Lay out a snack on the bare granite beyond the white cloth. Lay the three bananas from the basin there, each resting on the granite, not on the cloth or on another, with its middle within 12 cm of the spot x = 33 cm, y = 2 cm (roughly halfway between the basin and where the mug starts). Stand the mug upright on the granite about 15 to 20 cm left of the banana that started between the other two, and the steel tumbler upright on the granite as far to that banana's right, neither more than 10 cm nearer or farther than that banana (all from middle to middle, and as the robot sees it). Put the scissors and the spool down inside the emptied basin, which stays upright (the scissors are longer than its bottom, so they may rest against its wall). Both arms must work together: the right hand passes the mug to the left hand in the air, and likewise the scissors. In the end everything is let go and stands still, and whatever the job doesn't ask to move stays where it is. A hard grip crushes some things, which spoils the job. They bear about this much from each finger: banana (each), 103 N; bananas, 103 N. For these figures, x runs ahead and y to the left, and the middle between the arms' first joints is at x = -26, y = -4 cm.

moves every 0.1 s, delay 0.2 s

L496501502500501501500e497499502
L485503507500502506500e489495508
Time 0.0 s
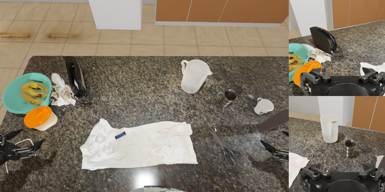C561 R617664298473559577594500533103e608637157 L387665300527558577594502465104e394635158

L471506515500504511500e479489516
L459509522499507516500e470483525
L449512529498509520500e463479535
L443514536497512524500e460477545
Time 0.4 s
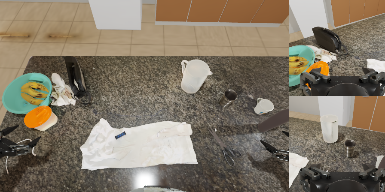C561 R617664298473559577594500533103e608637157 L379667305524561576591514460104e389633163

L442517542496515526500e460476555
L444520546494518527500e462476564
L447524548492521528500e467477571
L452527550490523528500e474480578
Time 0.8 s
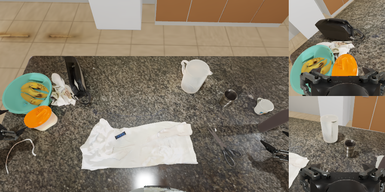C561 R617664298473559577594500533103e608637157 L356674323514572567565545439104e372623186

L458530548488524528500e482484581
L465531545486524527500e490488581
L472532540484523524500e498492580
L477530536484522522500e505497575
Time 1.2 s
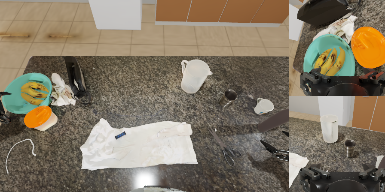C561 R617664298473559577594500533103e608637157 L341684341504585553522551417104e363616214

L481527529484519519500e510500567
L486524522485516516500e513502557
L490519516487513513500e514503546
L492513510490509510500e511504532
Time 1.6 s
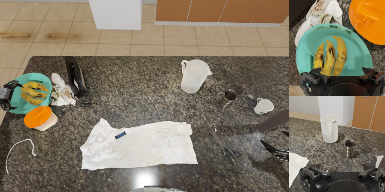C561 R617664298473559577594500533103e608637157 L334696356490594533479531407104e365614243

L494508505494505506500e507503518
L497504501498502502500e503501507
L498501499
hold
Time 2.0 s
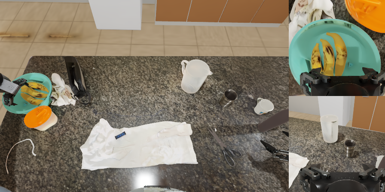C561 R617664298473559577594500533103e608637157 L332701360482596524465516408104e369615256

hold
hold
hold
L500506500500500500460
L501512500500500500460
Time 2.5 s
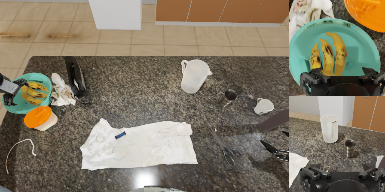C561 R617664298473559577594500533103e608637157 L332701359482596523465516408104e369616256

L501517500499499500460
L502517501500500500472
L503516502500500500484
L502516501499500500492
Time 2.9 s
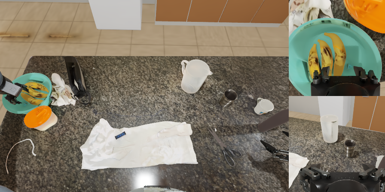C561 R617664298473559577594500533103e608637157 L332706360482595524465517408054e370617257

L502516502
L502516502
L501516501e503498507
L502516502e504497508
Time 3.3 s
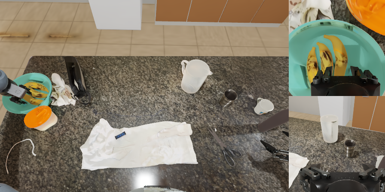C561 R617664298473559577594500533103e608637157 L333712360483596523465516408047e371618259

L501515503
L501515503
L501512501
L500508501
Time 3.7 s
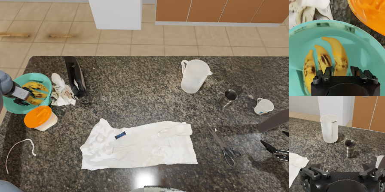C561 R617664298473559577594500533103e608637157 L333718361483596523465516408047e372618261

L500504501500499500471
L501503501500500500471
L501502501500500500480
L501501500500500500487
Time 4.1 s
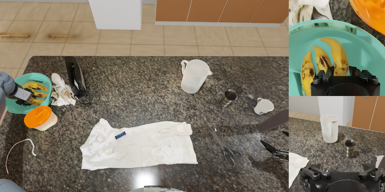C561 R617664298473559577594500533103e608637157 L333720361482596523465516408035e372619262

L501501500500500500487
L501501500500500500487
L501495500
L501489500
L501484501e499488498
L500483501e499488498
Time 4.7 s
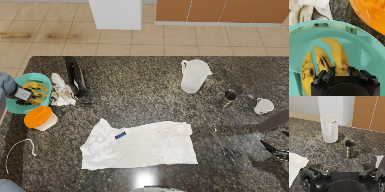C561 R617664298473559577594500533103e608637157 L333720361482596523465516408032e372619262

L498483501
L499483500
L499489500
L500495501
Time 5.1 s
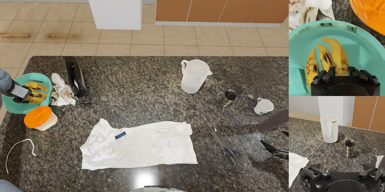C561 R617664298473559577594500533103e608637157 L333714361482596523465516408032e372615261

hold
hold
hold
hold
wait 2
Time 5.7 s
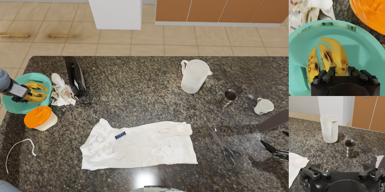C561 R617664298473559577594500533103e608637157 L333712362482596523465516408032e371614260

hold
L503481509503499499490e499496498
L510432529510495497490e497486493
L519374546519491493490e495477488
L527341544524492490490e494473483
L517402522515496494490e496484488
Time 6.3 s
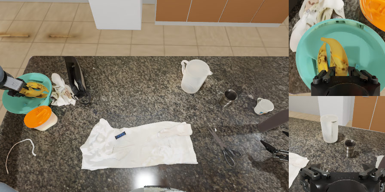C561 R617664298473559577594500533103e608637157 L335694368484594530471525407032e371611259

L513419508512497495490e497489489
L511433498508497495490e497491490
L509449505508499497490e499493494
L503492501
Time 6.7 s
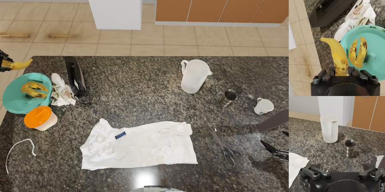C561 R617664298473559577594500533103e608637157 L343650376490587549482546413032e369605254

L500503499
hold
hold
hold
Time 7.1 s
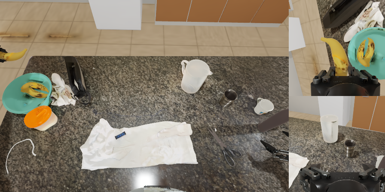C561 R617664298473559577594500533103e608637157 L344642377491585552483550415032e369603254

hold
L514508508499504502490e502500506
L556527527495514508490e510500523
L616556545490528515490e521502545
L594542533493522511490e516502534
L619562521491528511490e522508539
L658594506489538513490e532517550
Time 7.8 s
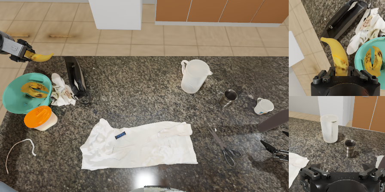C561 R617664298473559577594500533103e608637157 L371656388491588548458540419031e374604263

L638576500491532508490e528513541
L635577473491532505490e528518535
L639585452492535505490e534526536
L623570454491530502490e529521530
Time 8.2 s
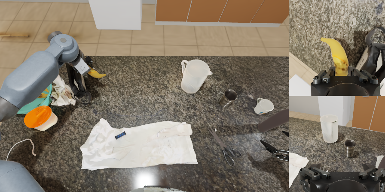C561 R617664298473559577594500533103e608637157 L422685390497592540423523441031e385609280

L586548452493522500490e522518519
L554531468497514500490e515513512
L545523471497511499490e512509509
L509504493
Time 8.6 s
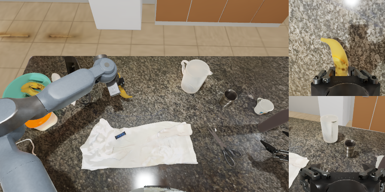C561 R617664298473559577594500533103e608637157 L464709373507595530406516471031e394616289

L497498502
hold
hold
L500504501
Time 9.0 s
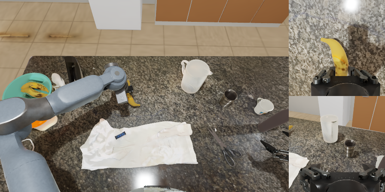C561 R617664298473559577594500533103e608637157 L471713368509596528404516477031e397618291

L500509501
L501512499
L501513499
L502512499
L501513499e504496504
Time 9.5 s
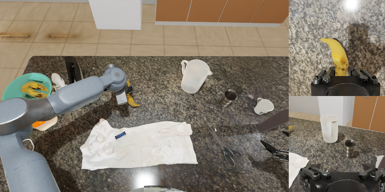C561 R617664298473559577594500533103e608637157 L471716368509595528404516477031e397619291

L501511499e505494504
L500507500
L501503501500500500515
L501502500500500500515
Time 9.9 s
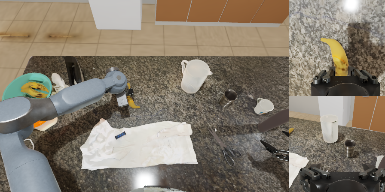C561 R617664298473559577594500533103e608637157 L471720368509596528404516477031e398619292

L501501499500500500512
hold
L501502499
L501502499
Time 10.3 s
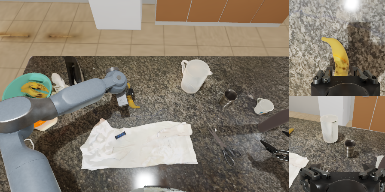C561 R617664298473559577594500533103e608637157 L471721369509595528404516476045e398618292

hold
L501495499
L501488500
L500484500
L499483501
L499484500
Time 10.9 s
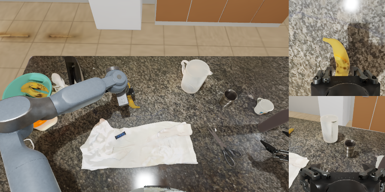C561 R617664298473559577594500533103e608637157 L471718368509596528404516477045e398618292

L500483501
L500483501
L499483501
L499490501
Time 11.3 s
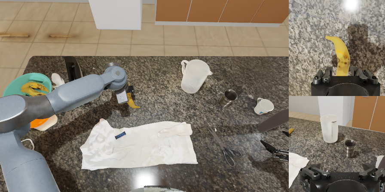C561 R617664298473559577594500533103e608637157 L471712368509596528404516477045e397615292

L499496501
hold
hold
L479489513501494500500e494497495
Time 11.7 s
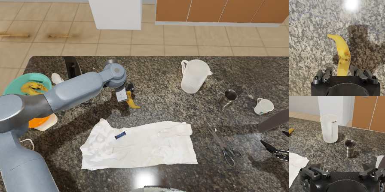C561 R617664298473559577594500533103e608637157 L471709368509595528404516477045e396613291

L427462544504480499500e480491483
L362426569509462498500e465485468
L396444549507471498500e475489476
L381438532507469496500e474490472
L348425514507460492500e469490461
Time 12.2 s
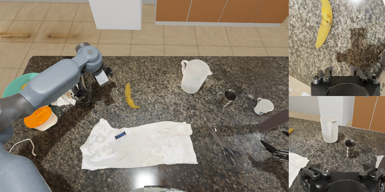C561 R617664298473559577594500533103e608637157 L438692385500593536416520449045e388610283

L376439510507468494500e475492468
L407457493504476493500e483495475
L437470489502483493500e489497483
L448477493503487496500e490498485
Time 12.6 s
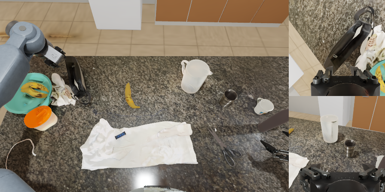C561 R617664298473559577594500533103e608637157 L390668390491591541448531420045e378607271

L489496498501497499500
L505500502
hold
hold
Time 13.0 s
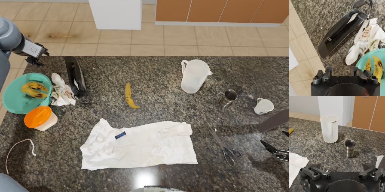C561 R617664298473559577594500533103e608637157 L375662387490590542460535415045e375606267

hold
L492511503500498501500e501503503
L469540508499493504500e505510509
L439574507496488508500e509519516
L416595498495485512500e512527519
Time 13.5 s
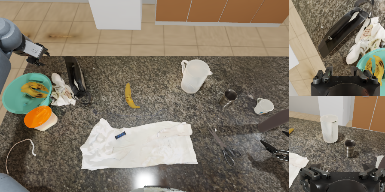C561 R617664298473559577594500533103e608637157 L373665389487590543461535415045e376607268

L407593488496485515500e512531517
L416576480496489515500e511529513
L445547483497494511500e508520509
L476518491498497505500e504508504
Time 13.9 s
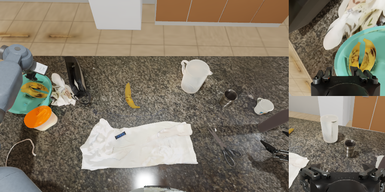C561 R617664298473559577594500533103e608637157 L338703388462586533472524407045e380617275

L496503499
hold
hold
hold
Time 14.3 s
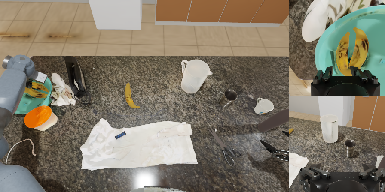C561 R617664298473559577594500533103e608637157 L332707386457585531474521406045e382621277

hold
L498505501500499500500
L496511503500498500500
L496515503
L496515502500498500500
L497515502500497500500
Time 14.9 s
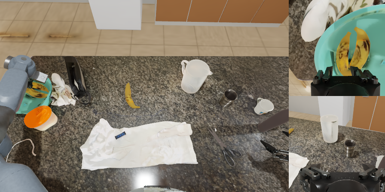C561 R617664298473559577594500533103e608637157 L331710387457585530475521405045e384622279

L499516503500497500500
L499516503501497500500
L498515502e512504511
L498512501e510501509
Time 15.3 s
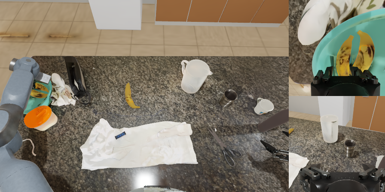C561 R617664298473559577594500533103e608637157 L330717388456585529479521405045e388626283

L498506502
L499503501500499500473
L500503499499500500473
L500502499499500500481
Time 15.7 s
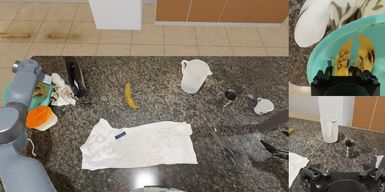C561 R617664298473559577594500533103e608637157 L330719389456585529480522405042e391627285

L500501499500500500487
L499501499500500500487
L500501499500500500487
L500495499
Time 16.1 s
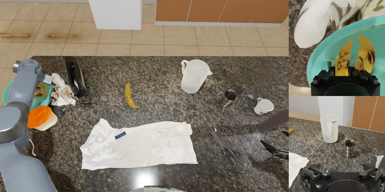C561 R617664298473559577594500533103e608637157 L330720389456585528480521404032e392627286

L500489500
L499484500
L498483501
L498483500
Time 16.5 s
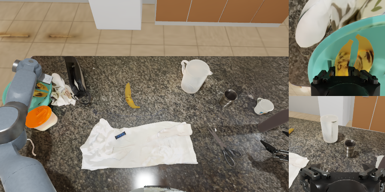C561 R617664298473559577594500533103e608637157 L331717389456585528480521404032e390625285

L499484501
L499489501
L500496500
L499499499
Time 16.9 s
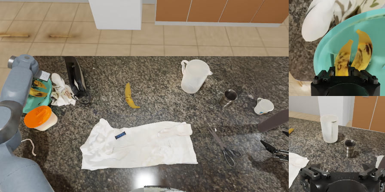C561 R617664298473559577594500533103e608637157 L330712389456585528480521404032e389623284

L498498500
L498498500
L498498500
hold
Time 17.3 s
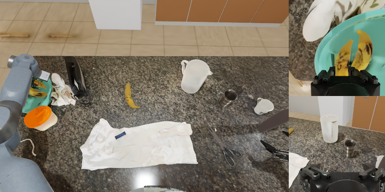C561 R617664298473559577594500533103e608637157 L331712389456585528480521404032e388622283

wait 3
L502490503501501499490e496494496
L508462510505505496490e485481486
L517427517510509493490e473467471
L526402517514512492490e467463459
L534395513515515493490e469467454
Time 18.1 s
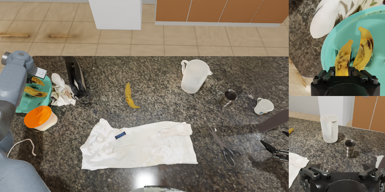C561 R617664298473559577594500533103e608637157 L332701391460585534477526406032e384617279

L534408506514514495490e476477458
L525439501510509497490e485488471
L514475500504505499490e494496488
L507495501
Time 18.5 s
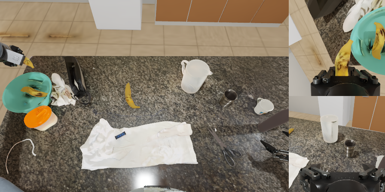C561 R617664298473559577594500533103e608637157 L341663394474579555465545418032e373606263

L503500501
L502500501
L502500501
hold
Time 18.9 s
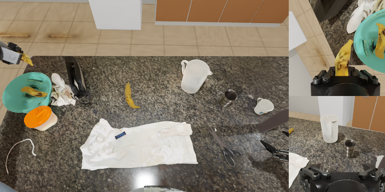C561 R617664298473559577594500533103e608637157 L343660394476579557463547420032e373605262

hold
L518504509499504502490e503500506
L565518527498514506490e511502521
L634539545496527510490e522505539
L606532530497521506490e517504529
L637546519496528506490e523509533
L687567503496538508490e535518544
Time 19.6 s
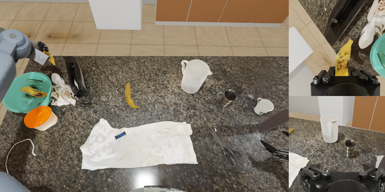C561 R617664298473559577594500533103e608637157 L375668405482578560442541429032e378606270

L663556498496532504490e530514537
L669557468496534502490e533518533
L683562439498538501490e540527534
L659551442496532498490e534521528
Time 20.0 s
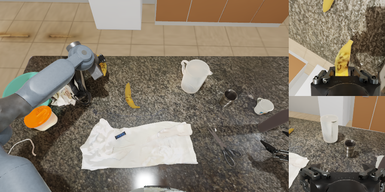C561 R617664298473559577594500533103e608637157 L436689406502580560414532460032e390612285

L628537429497527497490e530519520
L608528429499524496490e528520516
L594525434496521496490e524516514
L542510464498510498490e511508506
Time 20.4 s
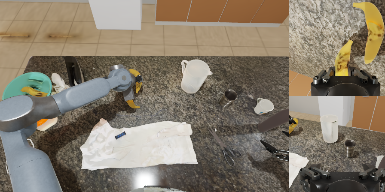C561 R617664298473559577594500533103e608637157 L495707383527581552406533498032e401619294

L510502493e503502501
L509502493
L502500499
hold
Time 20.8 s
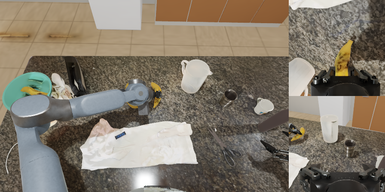C561 R617664298473559577594500533103e608637157 L515712368538581545408536512032e407624298

hold
L500505500
L500509500
L500513499
L500512499e506492504
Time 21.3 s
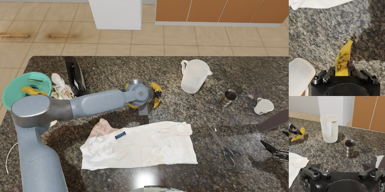C561 R617664298473559577594500533103e608637157 L515712368538581545408536512032e408623298

L500512500e507489505
L499510502
L500508502
L500507500
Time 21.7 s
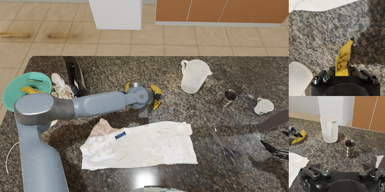C561 R617664298473559577594500533103e608637157 L515718368538581545408536512032e409622299

L501504500500500500515e504495502
L501502500500500500515e503493502
L500499501501500500512
hold
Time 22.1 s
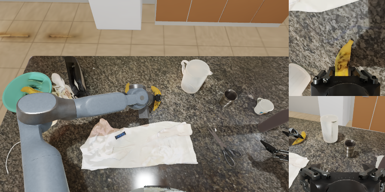C561 R617664298473559577594500533103e608637157 L515720368538581545408537512038e410622300

hold
hold
hold
L499495500
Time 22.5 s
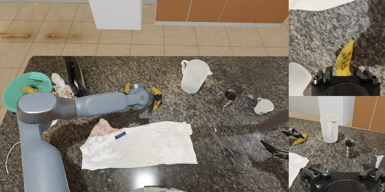C561 R617664298473559577594500533103e608637157 L515719368538581545408537512045e411621300

L500488500
L500484500
L501483500
L500484500e500486501
L501483501e500485501
